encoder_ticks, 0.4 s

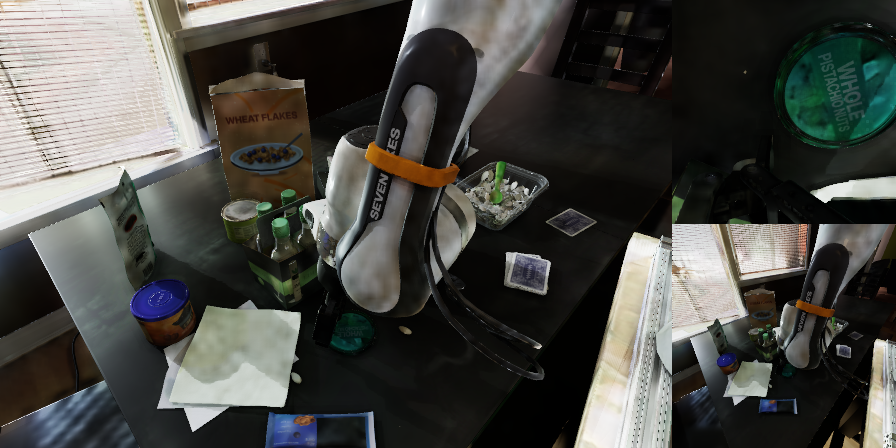R joints 22 34 3 -139 24 186 -20, 478 177 15, 20 7 -98, -37 93 -1, 88. Camera 191 501 540, 50 -62 -60, -80 -60 -5
2301,2437,2080,467,2319,4164,1818,88

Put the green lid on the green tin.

2304,2442,2078,479,2318,4149,1828,88
